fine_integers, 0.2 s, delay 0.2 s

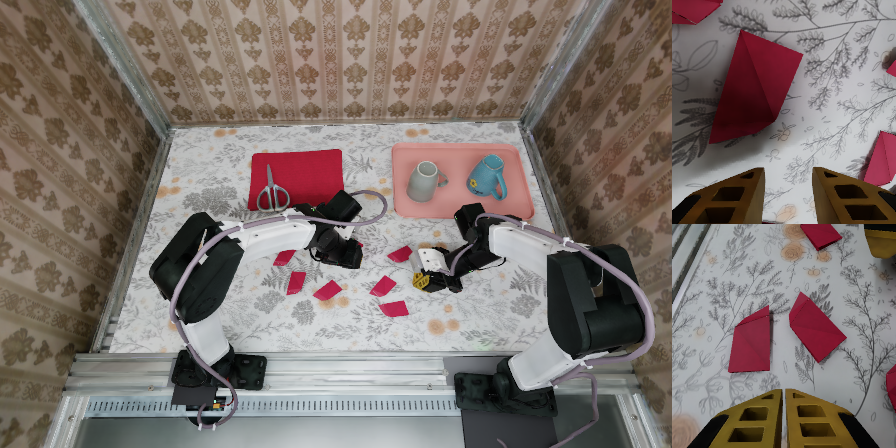R 215 -125 55, -22 69 -69, 96 26 -5, 0. L 269 40 34, 9 -33 -94, -24 -92 30, 25. Camera -93 20 851, 49 6 -87, 8 -100 -2
21503,-12485,5455,-14827,-18973,-5761,0,26889,4009,3382,27893,-3257,1830,2484

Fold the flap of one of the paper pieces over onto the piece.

20085,-10843,5661,-14626,-18987,-6427,0,21922,801,5818,25817,-593,1542,1650
